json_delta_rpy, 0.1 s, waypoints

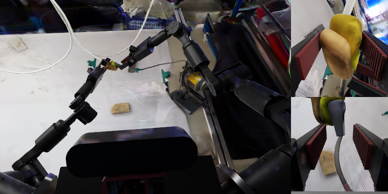R 678 66 354, 17 71 -69, 97 -24 -1, 37. L 677 155 364, 93 -24 -28, 14 -46 88, 55. Camera -126 -12 1054, 63 -4 -78, -7 -100 -1

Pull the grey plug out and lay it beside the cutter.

{"right": {"position": {"x": 0.3, "y": 4.0, "z": -10.0}, "rotation": {"roll": -0.2, "pitch": -0.3, "yaw": 0.2}, "grip": 0.00}, "left": {"position": {"x": -0.9, "y": -0.4, "z": 0.3}, "rotation": {"roll": 0.1, "pitch": -0.4, "yaw": -0.5}, "grip": 0.17}}
